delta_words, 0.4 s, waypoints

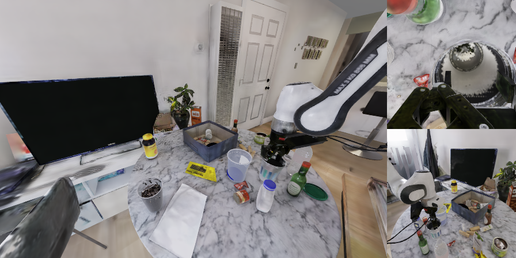R 357 402 446, 1 100 0, -97 1 -23, 61. Camera 529, -1 45 89, 100 3 0

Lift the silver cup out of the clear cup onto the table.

R left 1 down 13 away 5 tipaway 0 close 40
